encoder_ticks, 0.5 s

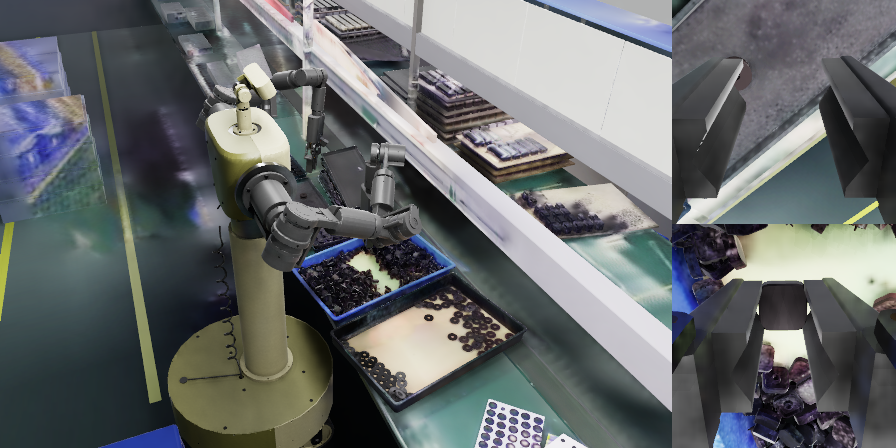R joints -29 100 39 -73 46 113 66, 369 -42 86, 0 7 -100, -7 -100 -7, 16. L joints -146 -46 145 -118 -86 107 -29, 320 372 159, -17 -13 -98, -60 -77 21, 31. Camera -334 -1516 1267, 31 77 -56, 93 -37 0
1719,3185,2496,1221,2576,3337,2797,16,384,1519,3696,703,1072,3263,1712,31

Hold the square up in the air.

1603,2937,2837,888,2853,3352,2935,11,466,1445,3542,752,976,3043,1804,26
